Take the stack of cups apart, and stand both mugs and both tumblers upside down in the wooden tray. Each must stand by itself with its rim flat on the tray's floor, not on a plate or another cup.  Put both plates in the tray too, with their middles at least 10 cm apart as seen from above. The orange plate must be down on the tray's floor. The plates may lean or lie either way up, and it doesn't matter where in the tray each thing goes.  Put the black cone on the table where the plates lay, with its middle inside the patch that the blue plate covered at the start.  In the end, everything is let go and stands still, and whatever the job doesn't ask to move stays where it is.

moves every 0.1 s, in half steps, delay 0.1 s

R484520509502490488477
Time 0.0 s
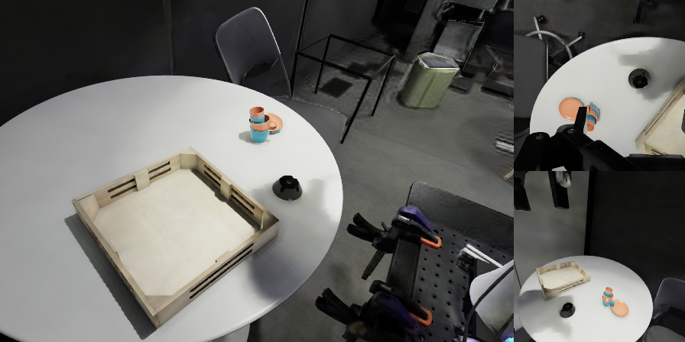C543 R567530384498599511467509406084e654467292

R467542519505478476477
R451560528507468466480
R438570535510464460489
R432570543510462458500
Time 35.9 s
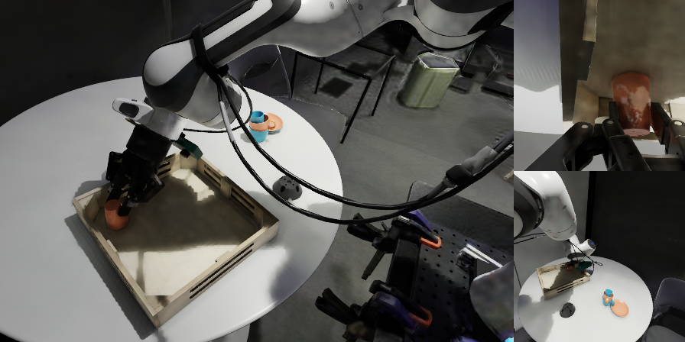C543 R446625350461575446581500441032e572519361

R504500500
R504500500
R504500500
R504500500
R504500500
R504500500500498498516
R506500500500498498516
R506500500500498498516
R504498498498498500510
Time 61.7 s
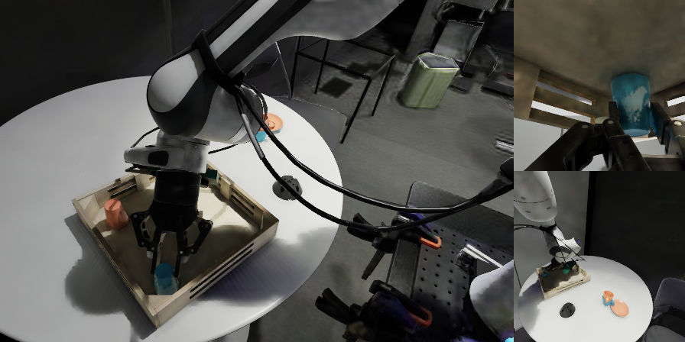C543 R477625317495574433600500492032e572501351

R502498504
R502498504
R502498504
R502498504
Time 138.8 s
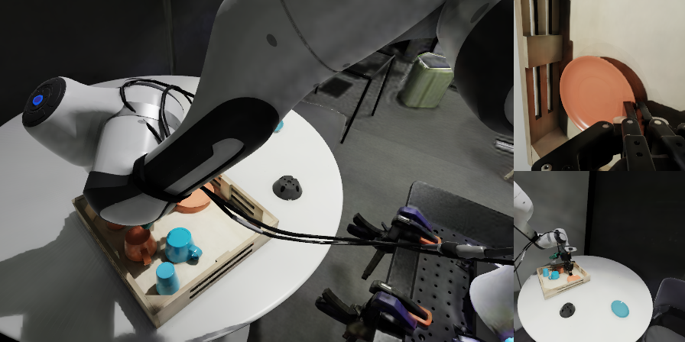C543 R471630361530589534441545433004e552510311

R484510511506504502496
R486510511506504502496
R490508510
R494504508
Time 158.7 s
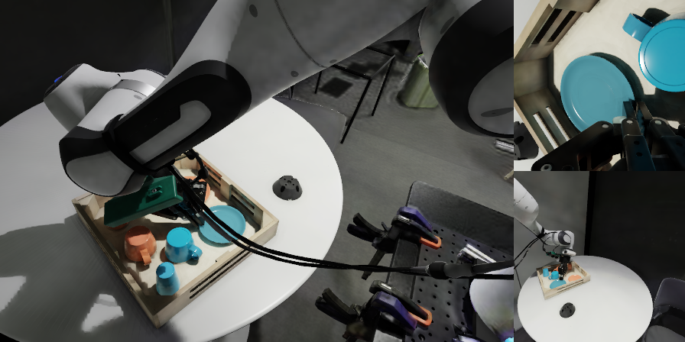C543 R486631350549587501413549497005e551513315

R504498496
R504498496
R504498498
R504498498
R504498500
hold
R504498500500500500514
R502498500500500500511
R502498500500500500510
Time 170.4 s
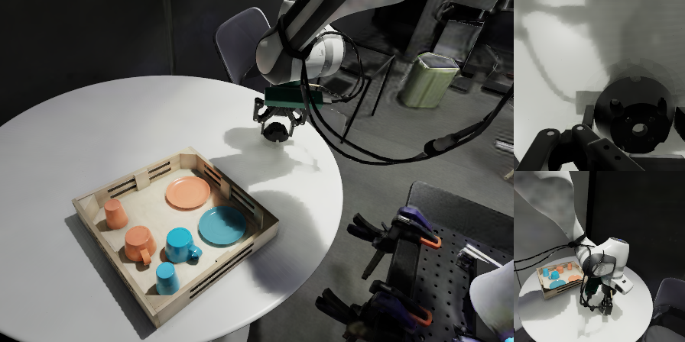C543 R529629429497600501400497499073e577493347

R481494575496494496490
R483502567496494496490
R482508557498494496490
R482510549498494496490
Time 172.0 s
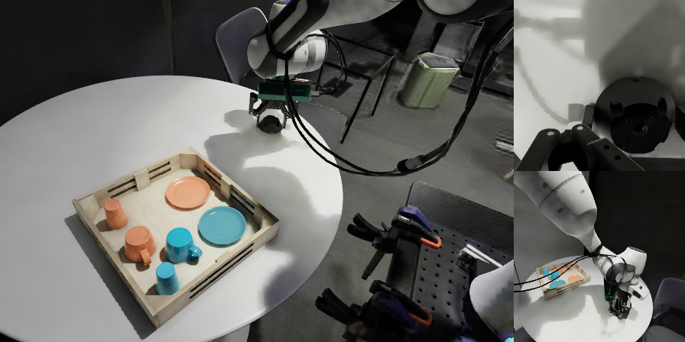C543 R527636447499600500400499498073e574507358

R488488505
R488488505
R492490506
R498494502
hold
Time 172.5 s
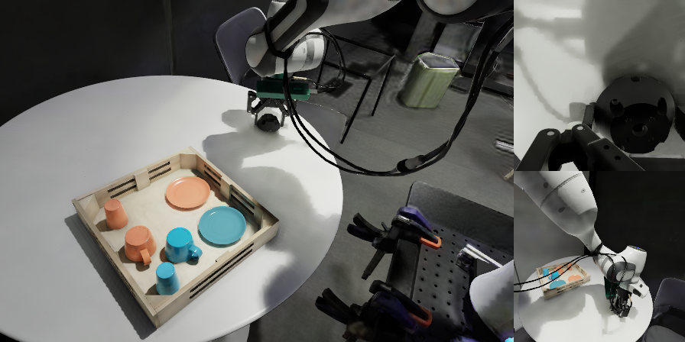C543 R525635447498600501400498496073e574508358

hold
hold
hold
hold
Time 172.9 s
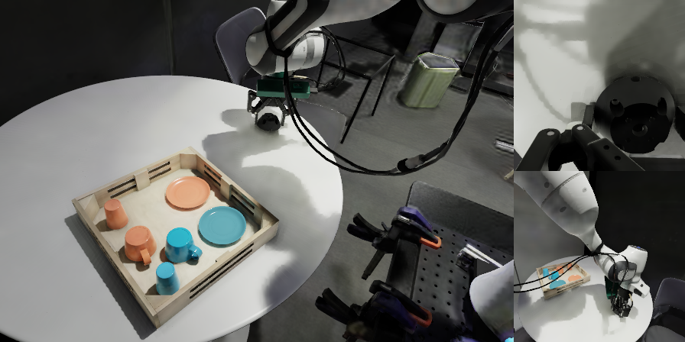C543 R526635447499600500400499496073e575508358

R498500498500500500514
R500498500500500500511
R500498500500500500511
R500498500500500500506
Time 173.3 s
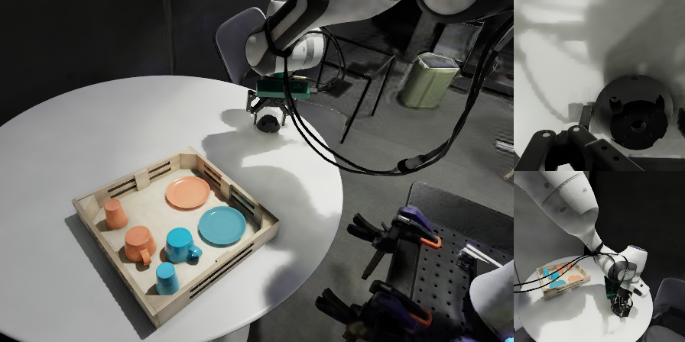C543 R525635447499600500400499496081e574508358

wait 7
R500474500
R500448500
R502412498
R504382496
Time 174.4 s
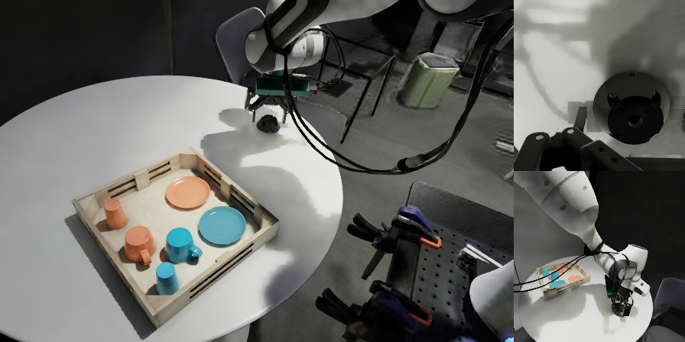C543 R525632448499600500400499495084e575506358

R504364494
R506358488
R507360484
R507366482
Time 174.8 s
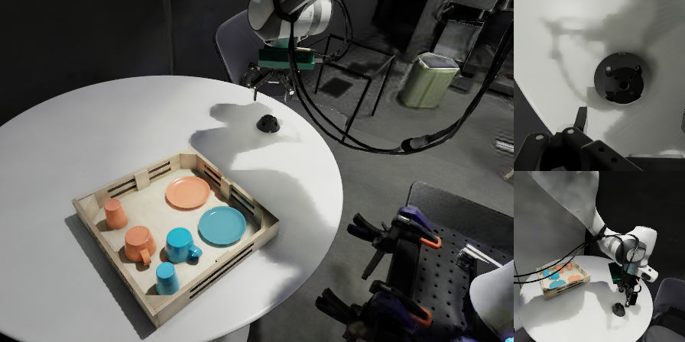C543 R524614450499600500400499495084e578499355

R507408480
R507448480
R507484482
R509502484
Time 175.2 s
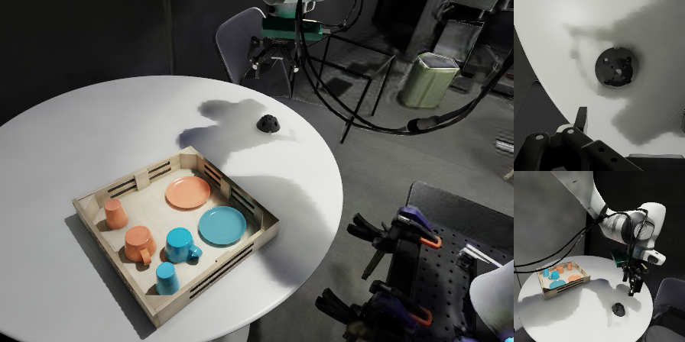C543 R524599449498600500400498495084e582492352

R509506484
R507504486
R502500490
R500496492
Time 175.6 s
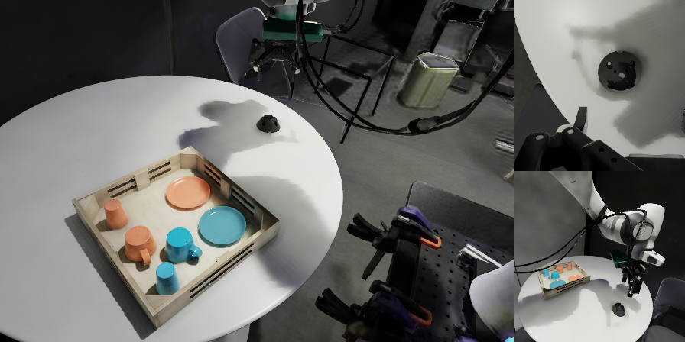C543 R525600448500600499400499495084e581492351

R500494496
R500494500
R500496504
R498500504
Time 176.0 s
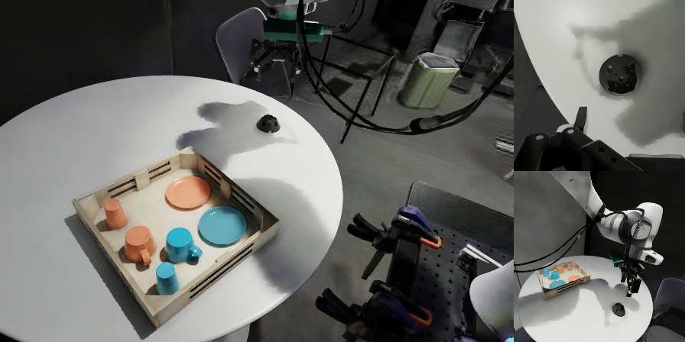C543 R526599447500600499400500496084e581491350

R496502504
R496504502
R496504502
R496502502
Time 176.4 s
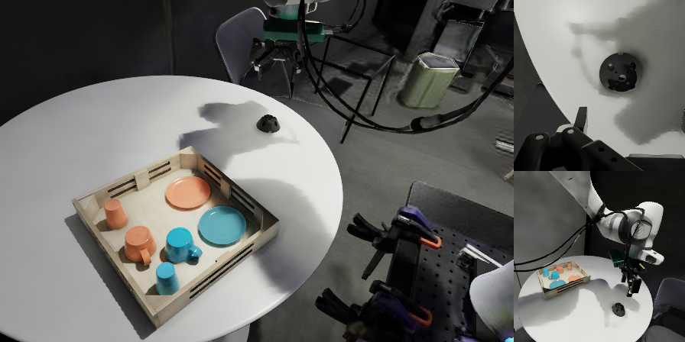C543 R526599447499600500400499496084e582490350

R496502502
R496502500
R496502500
R496502502
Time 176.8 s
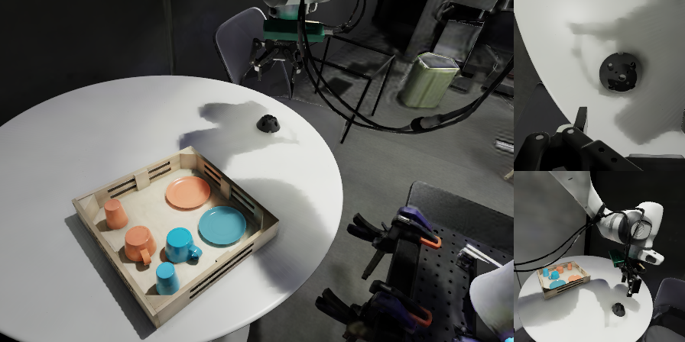C543 R526599447499600500400499496084e582490350

hold
hold
hold
hold
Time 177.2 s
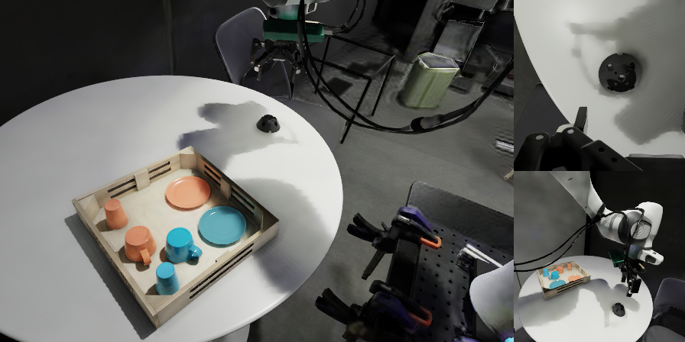C543 R526599447499600500400499496084e582490350

hold
hold
hold
hold
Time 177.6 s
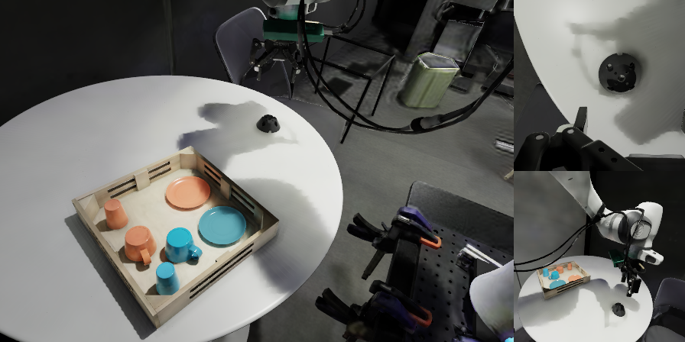C543 R526599447499600500400499496084e582490350

done
